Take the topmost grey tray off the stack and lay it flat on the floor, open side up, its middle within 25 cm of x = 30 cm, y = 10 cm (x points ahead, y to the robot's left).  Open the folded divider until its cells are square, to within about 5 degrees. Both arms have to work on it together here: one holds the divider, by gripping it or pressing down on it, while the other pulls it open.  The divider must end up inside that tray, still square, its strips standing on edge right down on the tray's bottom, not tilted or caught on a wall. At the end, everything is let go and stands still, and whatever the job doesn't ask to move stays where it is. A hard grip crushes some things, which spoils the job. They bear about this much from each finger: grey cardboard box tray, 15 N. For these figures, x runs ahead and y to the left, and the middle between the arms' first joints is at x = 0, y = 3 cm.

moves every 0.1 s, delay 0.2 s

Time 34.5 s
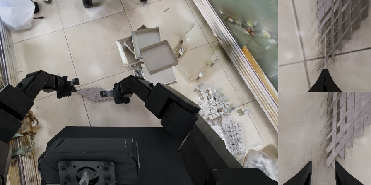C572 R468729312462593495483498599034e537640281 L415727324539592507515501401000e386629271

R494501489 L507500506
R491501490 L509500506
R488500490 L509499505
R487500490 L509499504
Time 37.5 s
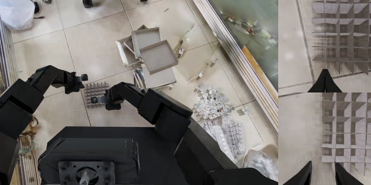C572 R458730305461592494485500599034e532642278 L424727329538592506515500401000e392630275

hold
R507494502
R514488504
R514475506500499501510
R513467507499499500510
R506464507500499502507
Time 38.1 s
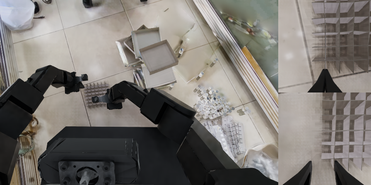C572 R463726306464593493483501599037e536642278 L424727329538592506515500401000e392630275

R503462508501498503500
R507461508501498502500
R509462511502498501500
R512462512501498501500 L495499499
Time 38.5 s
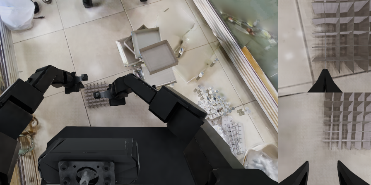C572 R467711308465593490480503598043e545641278 L424727329538592506515500401000e392630275

R514463512501498501500 L490499498
R516467514502498501500 L486499498
R521470514501498500500 L480500497
R524471514501498499500 L476501496
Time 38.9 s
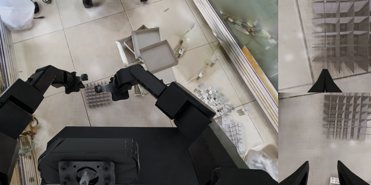C572 R472700310466593488477504597043e551640279 L424726329541591506514500401000e392630275

R525473515 L475501495
R527475514501499500500 L475502494
R529476513500498499500 L475502494
R530477515501498499500 L475502495
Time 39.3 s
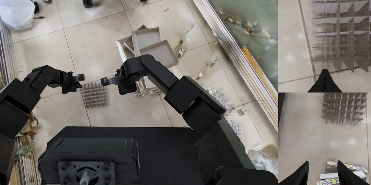C572 R482689315468594485474506596043e559635282 L419726328541591506514501401000e390628275

R530479517502497499500 L475502495
R532481516501497499500 L474502494499499503500
R530483516500498498500 L474502494499499503500
R532488517500499497500e520472514 L474502494
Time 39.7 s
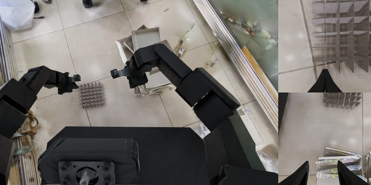C572 R492681320469594485470506595043e566628286 L415726328541591506514501401000e388627275

R534493518500499497500e519471514 L474502494
R538494519500498496500 L475501494
R536497520499499497500 L474502493498499502500
R533500520498499498500 L474501494
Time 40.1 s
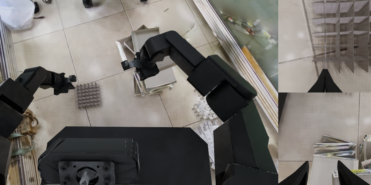C572 R504676327472595484466506594043e572619290 L410726327541591506513501401000e387626275

R534500522 L474501495499498503500
R531500523500502499500e504484508 L480501495499498503500
R526501520500501499500e502485508 L484502494499499502500
R524500515 L489503495
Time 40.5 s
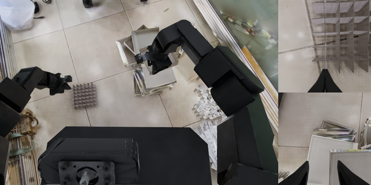C572 R516677334474595482463508593043e574614293 L405725327541591506514501401000e386625276

R517503511499501499500 L489503495499499503500
R507501506 L489502495499499502500
R503501505 L492501496
R501503504e499485508 L492502496
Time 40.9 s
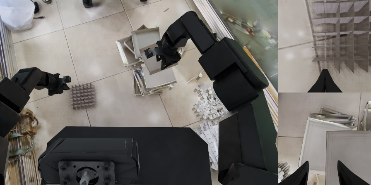C572 R523678338476595481464509593043e574609296 L404725326541591506514501401000e386624276

R503505504e500482509 L493502496
R510506503500498497500 L496501497
R512507503 L498500499
R510507503
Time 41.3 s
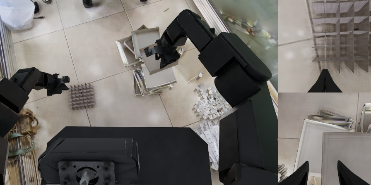C572 R522679340474595481462509592043e573606298 L402725326540591506515501401000e385624276

R508506503e500485507
R506503502e500486506
R510501501500500497500
R507501500
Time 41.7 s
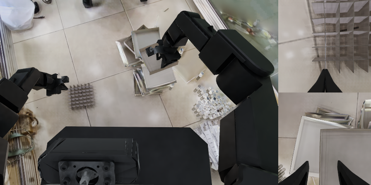C572 R524681340475595480462509592043e572603300 L402725326540592506515501401000e385624275

R505501500
R504501499
R504501499
R503501499
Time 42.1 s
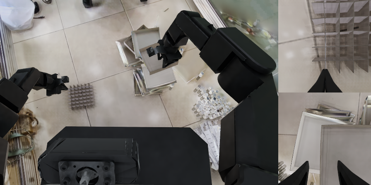C572 R525681341476595481463509592043e572601300 L402725326540592506515501401000e385624275

hold
hold
hold
hold
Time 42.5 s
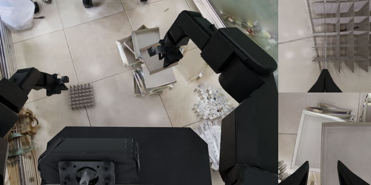C572 R525681341476595481463509593043e573601300 L402725326540592506515501401000e385624275

hold
R503508499
R506515498501501500500
R509520496501501498479
R507521492500501499479
R506515494500500499488e499497502
R504512496e496493504
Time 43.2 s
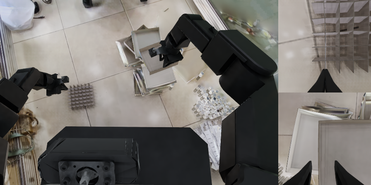C572 R526687341472595484466506594021e573602299 L402725326540592506515501401000e385624275

R508509499500498496500
R504505503
R501505503
R500507501
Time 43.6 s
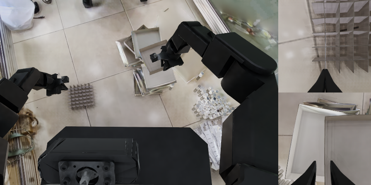C572 R528690339474595483466508594021e573602299 L402725326540592506515501401000e385624275

R499508500
R496506499
R496504499
R496502499e494496504
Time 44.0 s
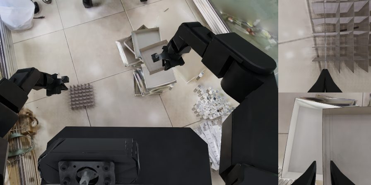C572 R529692340474595483466507594021e572602300 L402725326540592506514501401000e385624275

R497502499e494496504
hold
R498498504
R495498502
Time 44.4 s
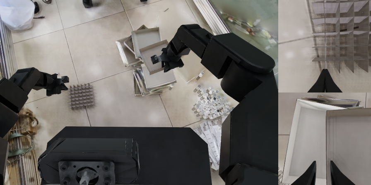C572 R529693339475595483466508594021e571602300 L402725326540592506514501401000e385624275

R497499500
hold
hold
hold
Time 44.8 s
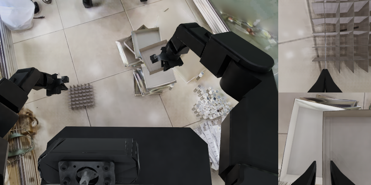C572 R528693340475595483465507593021e571602301 L402725326540592506515501401000e385624275

hold
hold
R500500500500500500495
R500500500500500500495
R500500500500500500495
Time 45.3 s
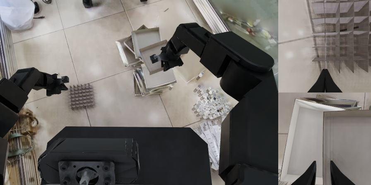C572 R528693339475595483465508593018e571602301 L402725326540592506515501401000e385624275

R500500500500500500495
R500500500500500500495
R500500500500500500495
R500500500500500500495
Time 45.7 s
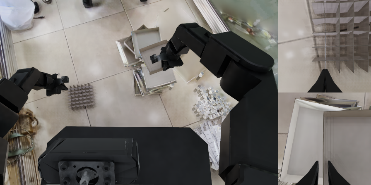C572 R528693339475595483465508593012e571602301 L402725326540592506515501401000e385624275

R500500500500500500495
R500500500500500500495
hold
hold
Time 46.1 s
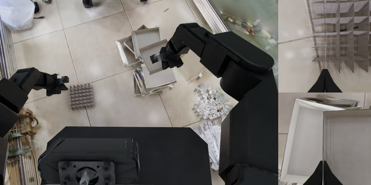C572 R528693339475595483465508593001e571602301 L402725326540592506515501401000e385624275

hold
R500491500500500500507
R500482499
R498465497
R497452496
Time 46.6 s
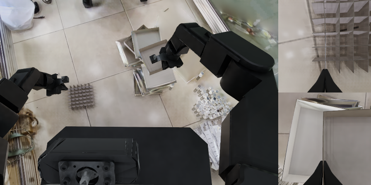C572 R528689338476595482465509593001e574600300 L402725326540592506515501401000e385624275

R497467500502500502500
R498488502e506491500
Re500495502
R502501497
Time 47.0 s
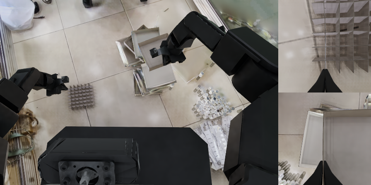C572 R527678338474595483466507594001e578597298 L402725326540592506515501401000e385624275

hold
hold
hold
hold
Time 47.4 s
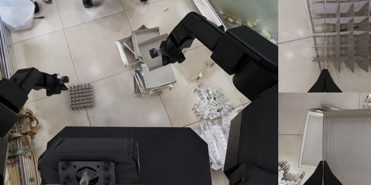C572 R527678338475595483465508593001e578597299 L402725326540592506515501401000e385624275

hold
hold
hold
hold
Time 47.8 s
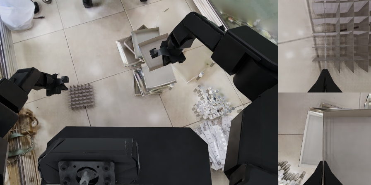C572 R526678338475595484467507594001e579597298 L402725326540592506515501401000e385624275

R486500493500501501500
R473500486
R466503478500500502500
R475507480
R475506479499499501500
R470504480500501500500
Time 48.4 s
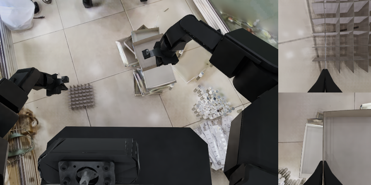C572 R517677333472595485468505595001e579599298 L402725326540592506515501401000e385624275

R462504473499499502500
R471506477499498502500
R469505477499498502500
R468504479500500501500
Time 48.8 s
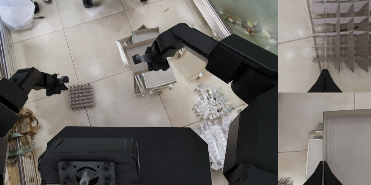C572 R507677328472595489472503596001e577602297 L402725326540592506515501401000e385624275

R461505473499499502500
R468505476498498503500
R470507477498499502500
R470510480500502501500
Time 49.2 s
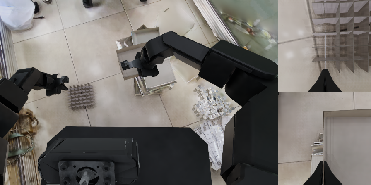C572 R496678323470595490474502597002e574606297 L402725326540592506515501401000e385624275

R464511474
R463516473499498502500
R466521478500500502500
R470524478
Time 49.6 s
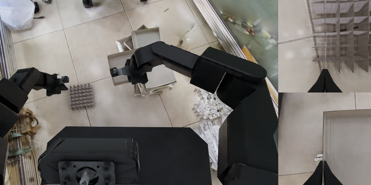C572 R486681318469595493477500597002e569611297 L402725326540592506515501401000e385624275

R474529480498500501500
R476533485499501500500
R480537487499502499500
R487527488e484519491
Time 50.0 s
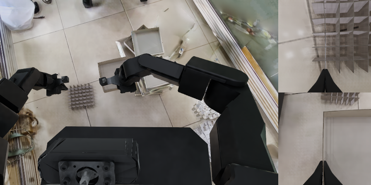C572 R475691313466594494478498598002e561619295 L402725326540592506515501401000e385624275

R489528489498501500500e484518491
R487533493499503501500
R485536492499503499500
R487537490
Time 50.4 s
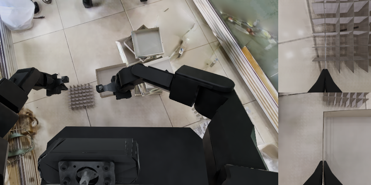C572 R472701311466594495480498598002e555625293 L402725326540592506515501401000e385624275

R491537490
R497534493
R499522495
R499518495
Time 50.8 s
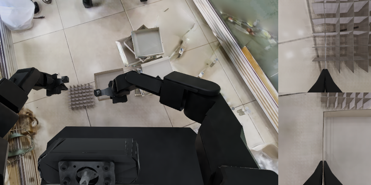C572 R468713309466594495481498598002e548629291 L402725326540592506515501401000e385624275

R497518495
R497519493
R497517492
R498515494
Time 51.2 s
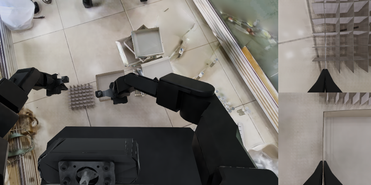C572 R467718309466594495481498598002e544630291 L402725326540592506515501401000e385624275

R498514494
R497513493
R497513493
R497512494
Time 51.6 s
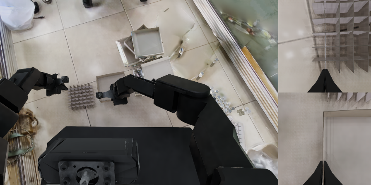C572 R467721309466594495481498598002e542630290 L402725326540592506515501401000e385624275

R498509494
R498506493
R497505493
R497505493
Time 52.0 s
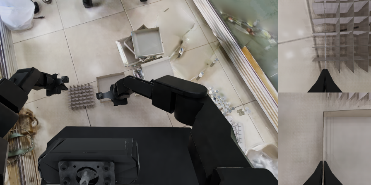C572 R467722309466594495481498598002e540631290 L402725326540592506515501401000e385624275

R497505493
R497505493
R497503494
R499501498
hold
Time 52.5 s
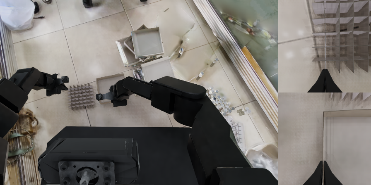C572 R466724308466594494481499598002e539631290 L402725326540592506515501401000e385624275

hold
R500507500
R500511500
R501514499
R502512499
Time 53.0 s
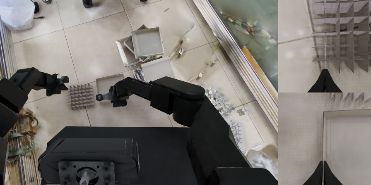C572 R466725308466594494481499598002e538632289 L402725326540592506515501401000e385624275

R502510500
R502508500
R501507499
R501507499
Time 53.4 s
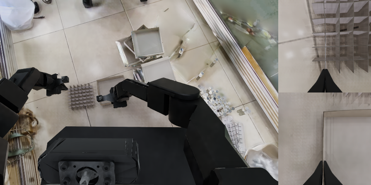C572 R466729308466594494481499598002e534632289 L402725326540592506515501401000e385624275

R501508498
R501505499
R501503499
R500501500500500500525
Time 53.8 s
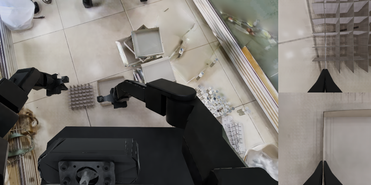C572 R466731308466594494481499598002e532633288 L402725326540592506515501401000e385624275

R501501499500500500525
R500500499500500500516
hold
hold
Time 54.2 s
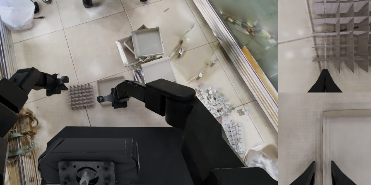C572 R466732308466594494481499598025e532633288 L402725326540592506515501401000e385624275

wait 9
R501486500
R500471500
R506459504 L502488500
R512454508501500503500 L505475501
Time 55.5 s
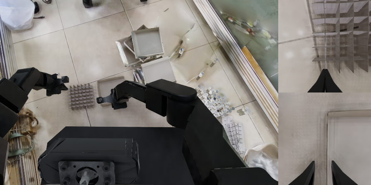C572 R467728305469595493481501598025e537632289 L402725326540592506515501401000e384624274

R522448512502500503500 L508465505
R528446511501499503500 L508463508503501498500
R526453509501499503500 L517472508503501498500
R521460510502500502500e536488498 L522482509504501499500
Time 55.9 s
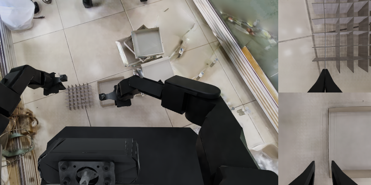C572 R476712306468594492481502598025e554629289 L402716325537593504516498401000e379623269

R518463507e531490497 L525487506504501498500
R509475506501500503500 L519491504503501498500
R505489505 L527494506503501498500
R501494507 L537496509504500499500
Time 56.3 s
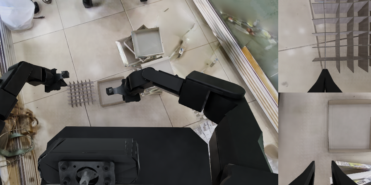C572 R484700307467594492481501598025e565625289 L408711326537593508515502401000e377624266

R500494507 L543496508505501497500
R500495507 L546496507505501497500
R500495507 L541496509505500499500
R500496506 L539494509504500497500
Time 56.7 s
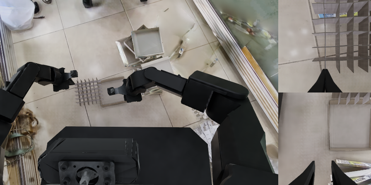C572 R484699307467594492480501598025e567625289 L418712328534593512517506402000e380628264

R501498503 L543494508504501497500
L539495509505500499500
L539495507505500498500
L535496505504501497500
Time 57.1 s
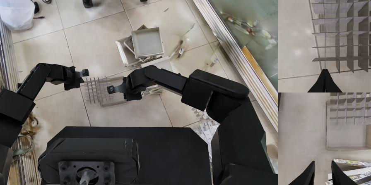C572 R484698308466594493480500598025e567624289 L431711331533593517518512402000e385633264

L528497505503501498500
L521498505
L520498504502500498500
L518497504503500498500
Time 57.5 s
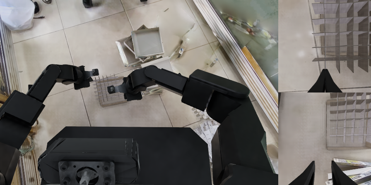C572 R484698308466594493481500598025e567624289 L440711333534592520518514403000e390637264

L511497501
L508500500
L506503502
L506505502
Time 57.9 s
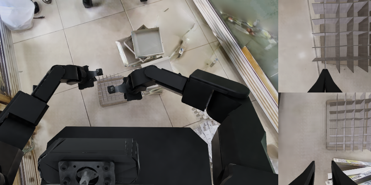C572 R484698308466594493481500598025e567624289 L443712333535591522519516403000e392638264

L506507501
L504507501
L503504501
L503500501
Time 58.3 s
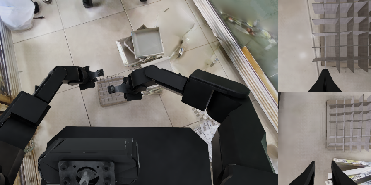C572 R484698308466594493481500598025e567624289 L444714333535591522519516403000e393639264

L503498502
L504498502
L504498502
L503498502
L501498502
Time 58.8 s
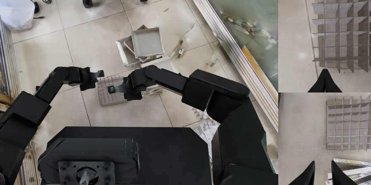C572 R484698308466594493481500598025e567624289 L445715333536591522519516403000e393639264

L500498502
L500499502
hold
hold
hold
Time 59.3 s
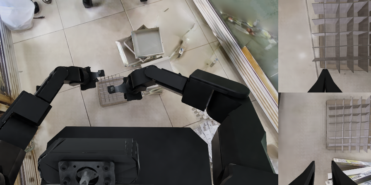C572 R484698308466594493481500598025e567624289 L445714333535591522519516403000e394639265

hold
L497502500498500506500
L495504499496500511500
L503502501498500505500
L507502501
L501506498500500497500
